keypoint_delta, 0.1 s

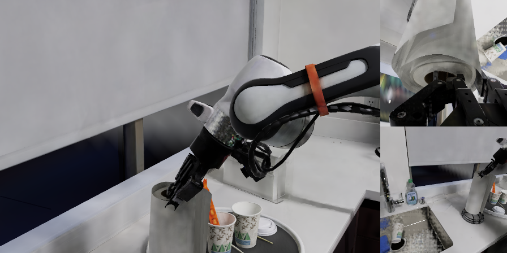R -36 410 868, -56 83 0, 5 3 -100, 17. Camera 733, 0 28 96, 100 0 0

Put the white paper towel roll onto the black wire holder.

R507505501495497483493495518
